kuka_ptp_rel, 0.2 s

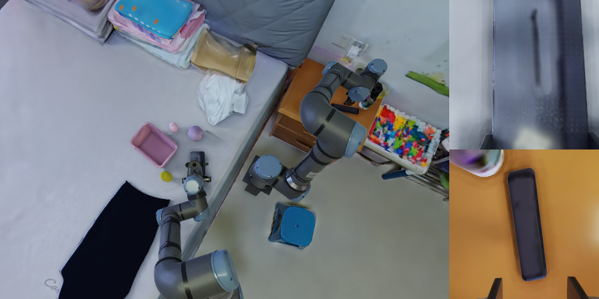R joints -188 -110 -99 -60 90 73, -209 -906 104, 0 0 -100, -16 99 0, 58. L joints -135 -112 -122 -21 86 13, 290 -157 11, 14 -23 -96, -85 -53 0, 78. Camera 46 -6 1445, 13 -24 -96, -88 -48 0

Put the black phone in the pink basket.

L: PTP_REL {A1 0.01, A2 2.36, A3 0.84, A4 -3.36, A5 0.06, A6 -0.16}
L: GRIP(38.0)
